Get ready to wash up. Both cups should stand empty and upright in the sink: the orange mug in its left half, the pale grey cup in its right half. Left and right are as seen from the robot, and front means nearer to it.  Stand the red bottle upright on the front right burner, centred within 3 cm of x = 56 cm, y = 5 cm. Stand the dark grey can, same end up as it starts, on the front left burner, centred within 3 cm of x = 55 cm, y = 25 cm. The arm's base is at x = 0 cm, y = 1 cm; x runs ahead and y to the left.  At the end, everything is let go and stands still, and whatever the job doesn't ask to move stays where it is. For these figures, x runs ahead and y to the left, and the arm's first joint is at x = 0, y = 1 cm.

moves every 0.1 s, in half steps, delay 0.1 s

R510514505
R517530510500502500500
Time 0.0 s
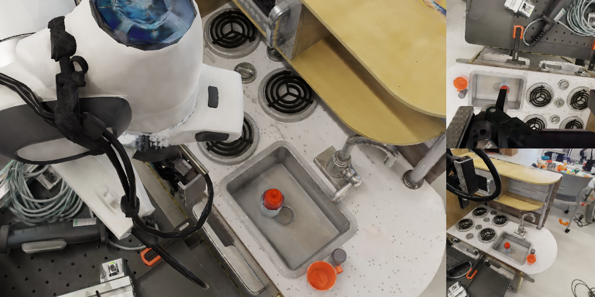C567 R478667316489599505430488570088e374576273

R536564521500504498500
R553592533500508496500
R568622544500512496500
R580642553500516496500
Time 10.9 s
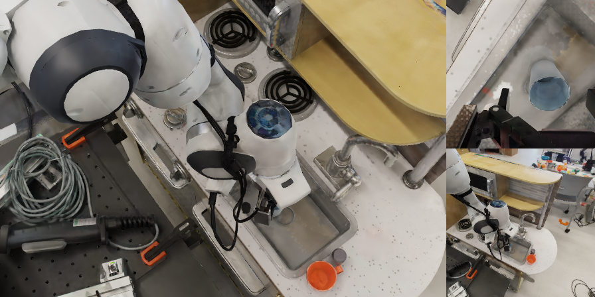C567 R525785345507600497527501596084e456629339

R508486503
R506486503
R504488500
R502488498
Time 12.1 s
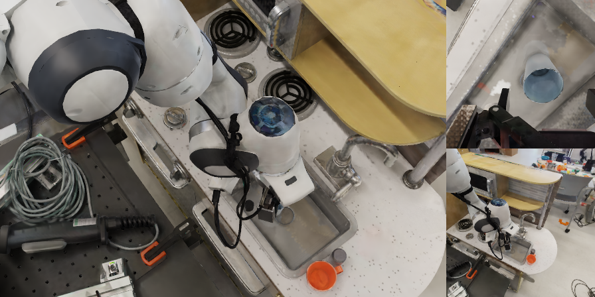C567 R527784345509600498527500596084e456629338

R494498497
hold
hold
hold
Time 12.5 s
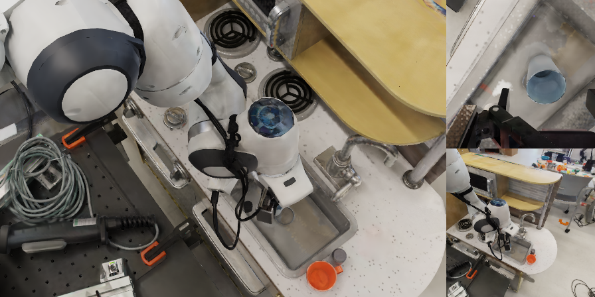C567 R526783345508600497527500596084e456628338

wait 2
R502516502
R506530503
R508542503
R510552505
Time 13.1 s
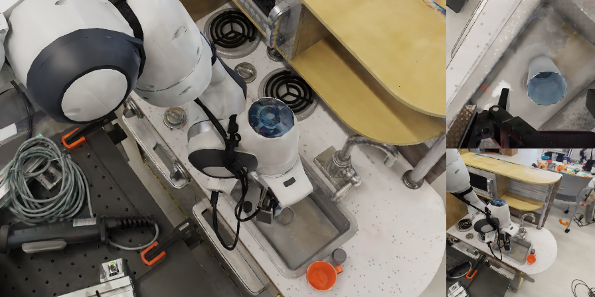C567 R526784345508600497527501596084e456629338

R513550507
R517544510
R519536512502500496493
R519530512504500496493
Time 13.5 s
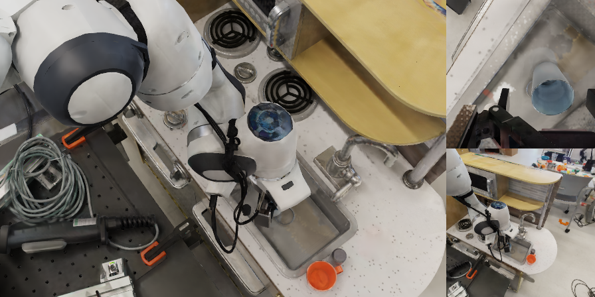C567 R525787344507600496526502596084e456631339

R519526512504500496488
R519524512504502496494
R519524510502502496488
R517524510502502496493
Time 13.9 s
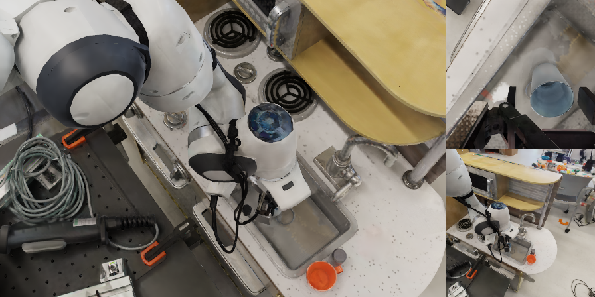C567 R525788344507600496526502596070e457632339

R517524510502502496460
R515524507502502496460
R512518505502502496460
R508510503502502498460
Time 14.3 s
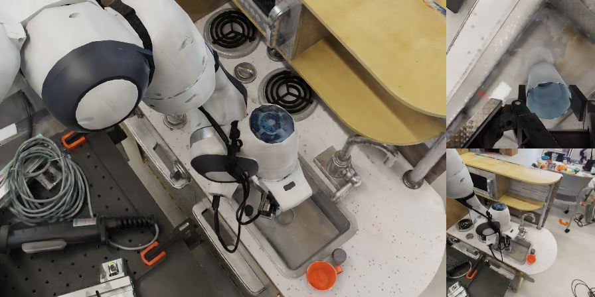C567 R526790345507600497526501597049e457634339

R502508500500502498460
R500508500500500500460
R498508500500500500460
R496508500
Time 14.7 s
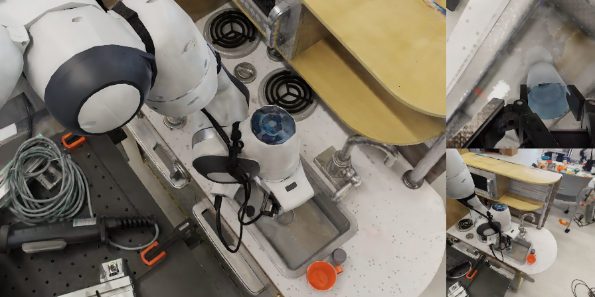C567 R528790345508600498527500596047e458635338

R496508500
R496508500
R488490497
R481472492
R492452475
R504434456
R532434429
R556440407
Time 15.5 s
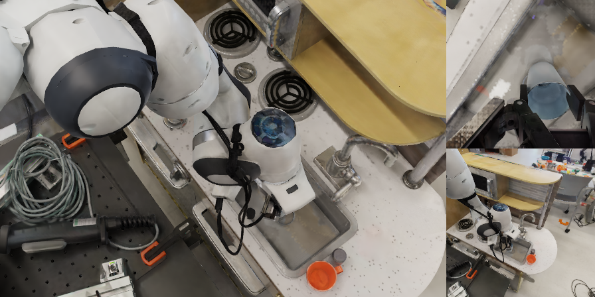C567 R529789343510600498528499596047e459634336

R554464408
R547488422499496506490
R526504456497494506490
R510514483497494506490
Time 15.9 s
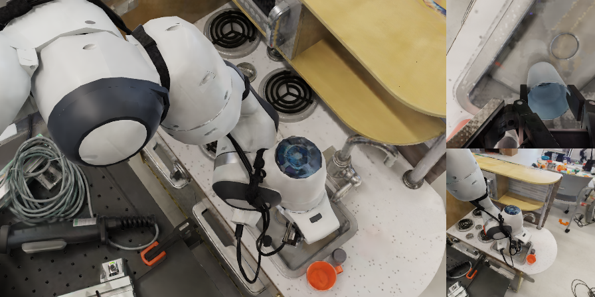C567 R539786329510599498529498596047e463633329

R498520502498494504490
R493520509498494504490
R495516508498494504490
R500512504498494502490
